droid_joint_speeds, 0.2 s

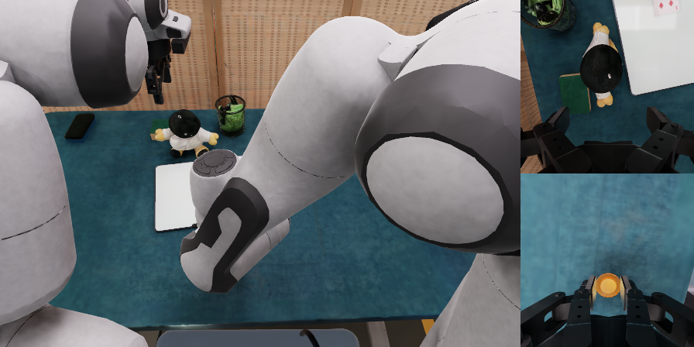R joints 58 11 -7 -151 4 161 81, 271 75 36, -1 -1 -100, -98 -19 2, 26. L joints -11 23 13 -98 -6 121 50, 657 254 221, 1 0 -100, -100 2 -1, 85. Camera -111 13 769, 67 -1 -74, 1 -100 2

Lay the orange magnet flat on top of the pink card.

[-0.09, -0.09, -0.14, 0.24, -0.03, -0.33, -0.19, 0.90, 0.00, 0.00, 0.00, 0.00, 0.00, 0.00, 0.00, 0.00]
